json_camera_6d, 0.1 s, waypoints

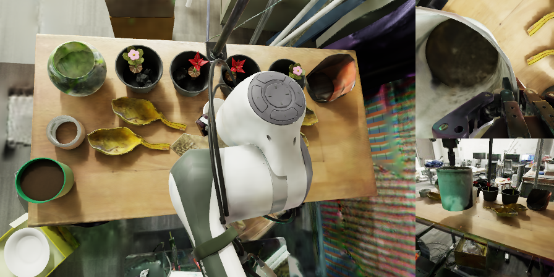R 15 14 615, -19 18 97, -72 -69 -1, 4. Camera 842, 21 -16 -97
{"arm": {"position": [0.015, 0.014, 0.615], "rotation": [-0.667, 0.698, -0.262, -0.720, -0.694, -0.013], "gripper": 0.004}}

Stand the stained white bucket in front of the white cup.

{"arm": {"position": [-0.005, 0.017, 0.643], "rotation": [-0.663, 0.703, -0.257, -0.723, -0.691, -0.027], "gripper": 0.000}}
